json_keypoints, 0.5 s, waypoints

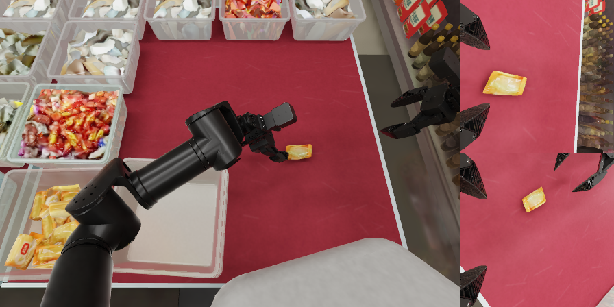R 548 -371 217, 25 44 -87, 86 -50 -1, 92. L 528 -105 113, 24 -63 -74, -97 -23 -12, 77. Camera 152 62 855, 41 0 -91, 0 -100 0
{"right": {"points": [518.6, -422.9, 320.9, 499.6, -342.4, 217.5, 596.6, -399.1, 216.6]}, "left": {"points": [499.2, -29.6, 201.5, 480.8, -116.2, 107.1, 574.7, -94.0, 118.4]}}

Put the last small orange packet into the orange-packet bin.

{"right": {"points": [518.7, -423.0, 320.8, 499.7, -342.4, 217.4, 596.7, -399.1, 216.5]}, "left": {"points": [494.7, -63.9, 186.9, 476.7, -144.7, 87.1, 571.7, -124.6, 102.1]}}
